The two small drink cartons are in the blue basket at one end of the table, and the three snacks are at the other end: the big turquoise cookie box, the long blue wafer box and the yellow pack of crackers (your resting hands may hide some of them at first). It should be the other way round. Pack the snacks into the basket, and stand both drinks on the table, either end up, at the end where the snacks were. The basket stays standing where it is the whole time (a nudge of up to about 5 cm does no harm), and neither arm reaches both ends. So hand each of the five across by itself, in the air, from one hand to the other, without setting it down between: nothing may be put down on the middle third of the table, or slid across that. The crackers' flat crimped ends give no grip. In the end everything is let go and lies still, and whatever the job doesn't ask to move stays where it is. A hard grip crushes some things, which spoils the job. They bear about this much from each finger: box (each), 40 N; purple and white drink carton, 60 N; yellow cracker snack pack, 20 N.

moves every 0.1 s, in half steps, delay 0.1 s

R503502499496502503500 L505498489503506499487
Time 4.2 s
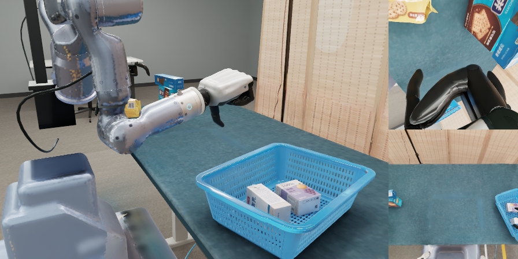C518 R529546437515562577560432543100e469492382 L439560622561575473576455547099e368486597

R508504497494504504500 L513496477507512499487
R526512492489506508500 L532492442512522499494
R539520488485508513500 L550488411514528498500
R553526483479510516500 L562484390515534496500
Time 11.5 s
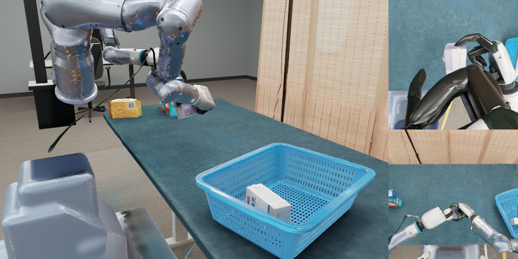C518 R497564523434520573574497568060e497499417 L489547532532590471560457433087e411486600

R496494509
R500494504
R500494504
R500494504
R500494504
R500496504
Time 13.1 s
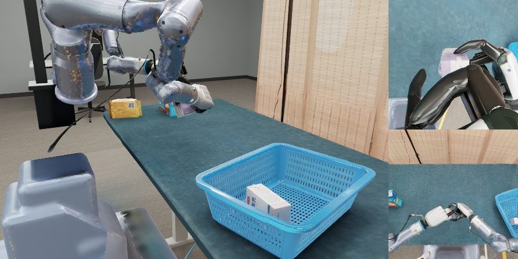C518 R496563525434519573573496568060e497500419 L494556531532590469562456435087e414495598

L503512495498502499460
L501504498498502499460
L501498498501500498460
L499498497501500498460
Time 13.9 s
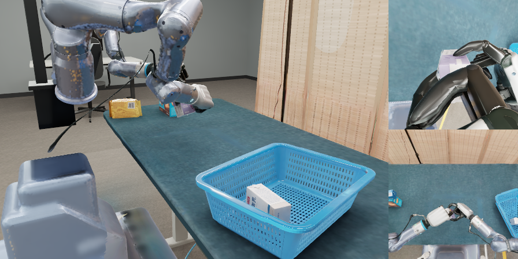C518 R496563525434518573573496568060e497500419 L494558531533589470561455435039e416498597

hold
hold
hold
R501500498500500500538
R501500498500500500538
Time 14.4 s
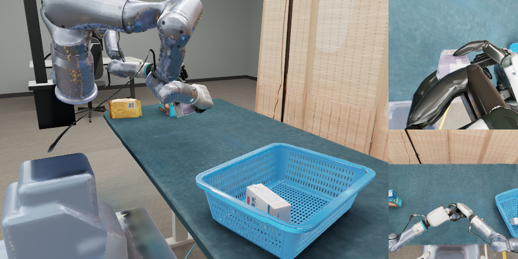C518 R496563525434519573573496568060e497500419 L494558530533589470561455435039e415498597

R501500498500500500527
R498502499500500500506 L505500507
L505500507
L505498504
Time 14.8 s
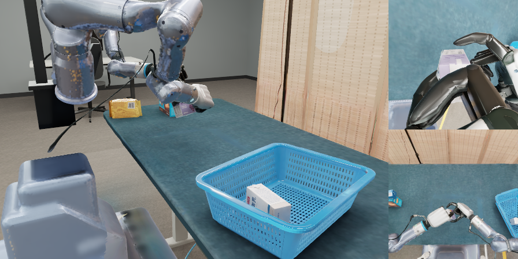C518 R496563525434519573573496568086e497500418 L494559530532590469561456434039e415498597

L501498503
R509500486498500499500 L496488509
R519496474496500498500 L490480515
R541496442486504491500 L476486542502492505490
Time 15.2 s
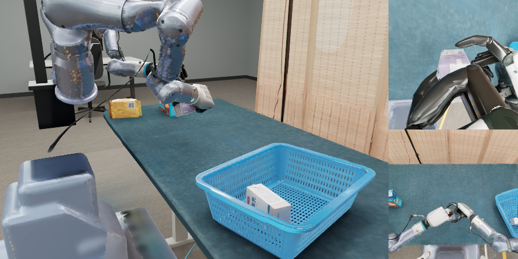C518 R497563524434519573573496568086e497498417 L494557531532589469561455434039e414496598

R551498418480508486500 L463496564504484511490
R558502397474510485500 L455518585505476513490
R556506387472510484500 L451534592506474516490
R555508385473510483496 L450546596507474519490
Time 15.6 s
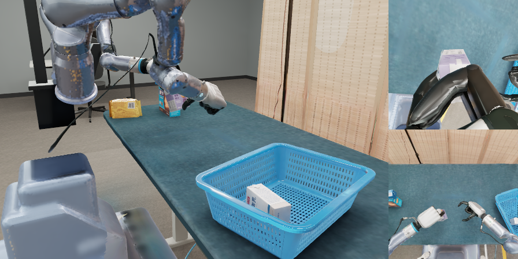C518 R507563506440535572576499564086e494486410 L486558544530592475571461441039e406490601

R552510383472508484500 L451544596507472517490
R550512382472508484500 L451542598506472516490
R551512380475508483500 L450540600506472516490
R550514378475508483500 L449532602508474515490
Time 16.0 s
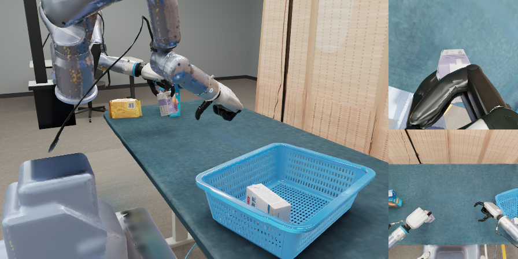C518 R518565483450555567580502560086e488474403 L477566563522596484585473455039e397487602

R548514377472508484500 L449526602507474517490
R545514378472510484500 L447522606506474516490
R545512378473510483500 L447520606506474516490
R543514379473510483500 L446524603509474518490
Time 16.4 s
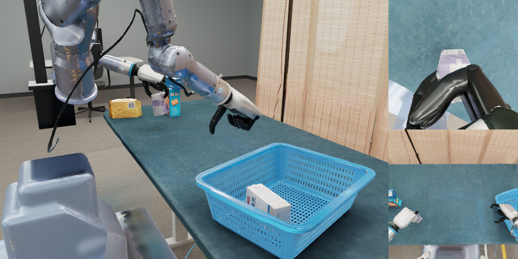C518 R528568458461572557584503554086e483468398 L467571584514599491594484470039e391482602

R543514379473510483500 L449528602509472518490
R543514379472510484500 L457538579506476516490
R543516379470510483500 L467546560505478513490
R540520384473510483500 L478546532502486510490
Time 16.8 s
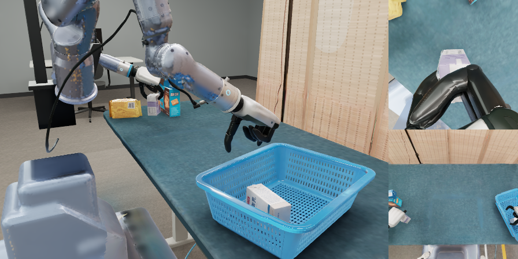C518 R537571433474587542588503548086e479467396 L458577602504600499599496487039e389479602

R536524389475512483500 L485542517501490507490
R527532411477510487500 L492532507503496504490
R521534433481508489500 L494528504
R511532463490506493500 L496522503499498502490
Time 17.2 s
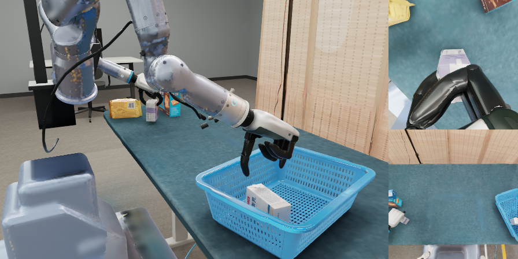C518 R544576412487596526591501542086e479471393 L456584605501600500600499493039e389485602

R504528482497504496500 L495520502
R502516496 L496512500
R501506498 L496506500
L496504500
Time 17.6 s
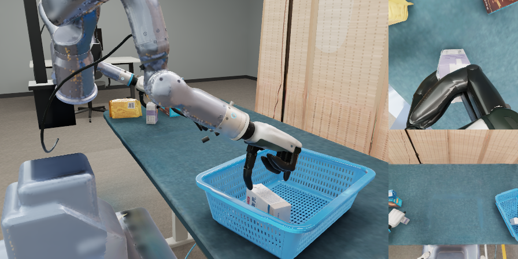C518 R545581408490597523591500541086e480476392 L456587606500600500600500493039e390487602

L496504500
L496504498
L496504498
L497504501
L497502501
hold
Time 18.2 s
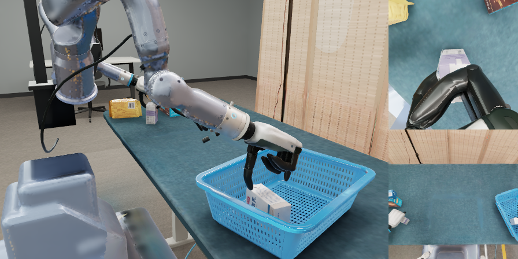C518 R545580408490597523591500541086e480477392 L456587606500600500600500493039e390487602

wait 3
R500516500 L500500500500500500536
R500534500 L500500500500500500536
R496548500 L500500500500500500526
R496552500 L500500500500500500507
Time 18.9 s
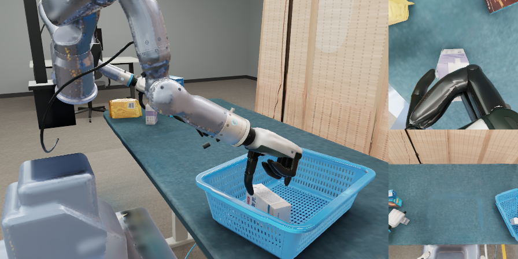C518 R546585408490597523591499541086e481480392 L456587606500600500600500493062e390487602

R497540501
R497528501
R501512498500500500460
R498504499500500500460
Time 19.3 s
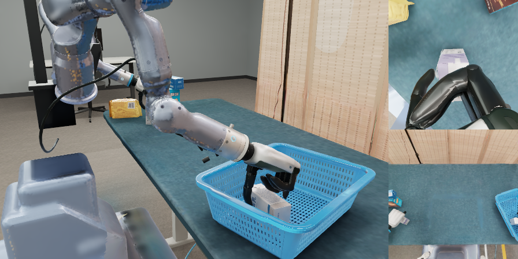C518 R545592408490597523591499540074e482487392 L456587606500600500600500493063e390487602

R498500499498500499460
R500500500500500500460
R499500502500500500466
R499500502500500500466
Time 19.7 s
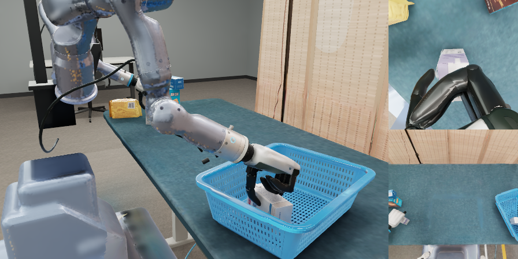C518 R545592408490597523592500540039e482487392 L456587606500600500600500493063e390487602

R499500502500500500466
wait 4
R499478502 L501490498
R499458502 L501480498
R505418503502498501490 L507464490497506492500
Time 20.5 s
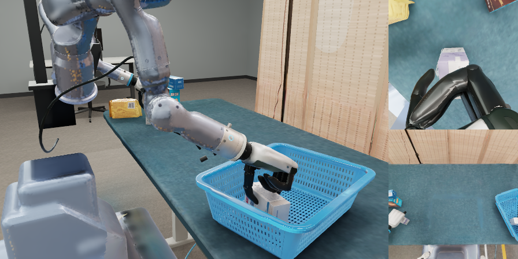C518 R544590409489597523592501540039e481484392 L456586605500600500600500493064e389486602

R505392509 L512452479494512486500
R500378527504496502490 L518452458492518480500
R490380544511494505490 L523458442491522478500
R481402573513490506490 L529468430489524477532
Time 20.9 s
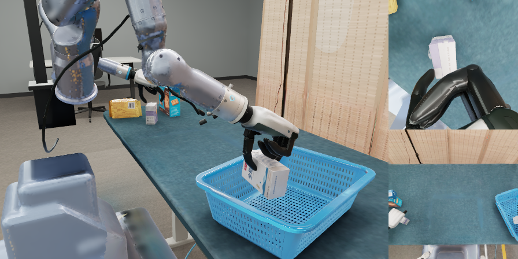C518 R542570413486595528591502541039e477466394 L459577599511599493598488484064e387483602

R469424592512490508490 L532474424489524477532
R460456616516490512490 L533476418490522480516
R462474617515490510490 L533478418490522480505
R456494623515490510490 L535474417488522479500
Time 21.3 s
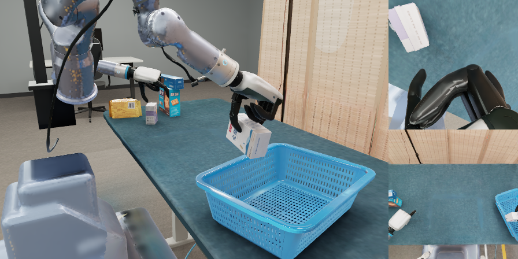C518 R535557433476590537588504547039e473453399 L465571583524595483591472470092e388488602

R456502623517492510490 L539472419489522477500
R455508627519494511490 L539466419489522477500
R455510627519494511490 L536464420489522477500
R455510627521492512490 L535460422489522477500
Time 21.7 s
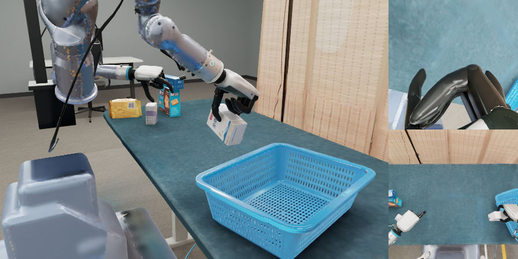C518 R525559458467583545585505553039e478455403 L473565566535589471580455460092e392495602

R453508626521492512490 L535460422489522477500
R450506627518492513490 L534456425489522477500
R447504628520490514490 L533456427488522479500
R447500628523490513490 L529462436489518481500
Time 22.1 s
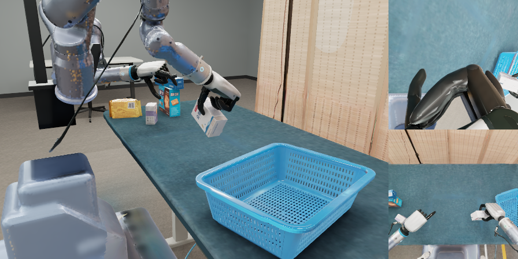C518 R515561483457573553581506558039e488462411 L479557551543580457565440453092e397501600

R448500626520490514490 L526466441491516482500
R450498622520490514490 L522474455494514486500
R452496619521490512490 L517478464494512488500
R457498599517492510490 L511484477497508492500
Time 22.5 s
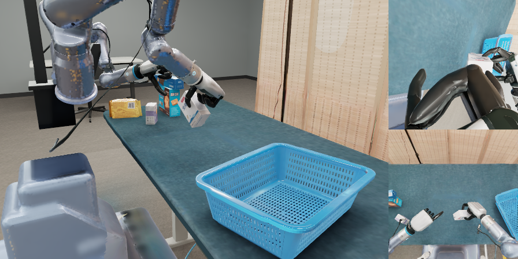C518 R504561508446560559576505564039e497471423 L484551541546572448553430451092e403506598

R465498583512494508490 L508490484498504495500
R480498555509496504490 L504496491
R487496536506498501490 L502498496
R498498517
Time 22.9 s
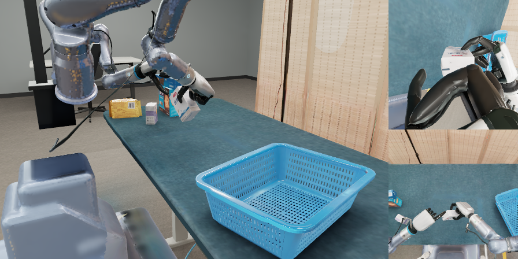C518 R497561522441552562574504568039e500478432 L485549538547570446549428451092e405507598

R500496509
R505496504
R503496504
R503496504
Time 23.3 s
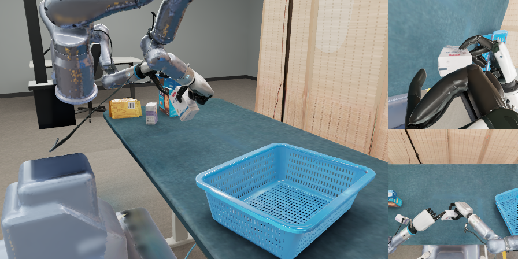C518 R497561524441552562574504568039e500479433 L485549538547570446549428451092e405507598

R503498504
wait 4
L511512492
L523524484502498501500
L528536474
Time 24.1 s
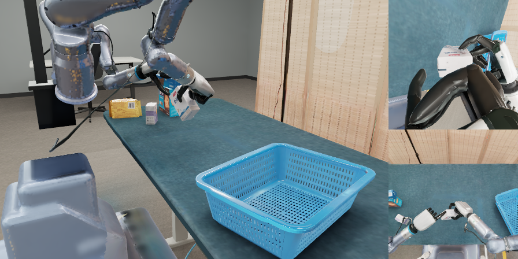C518 R497561524441552562574503568039e500479433 L487550537548570446549428450092e406509597

L528542469
L521534475
L514520485
L507510495499500502460
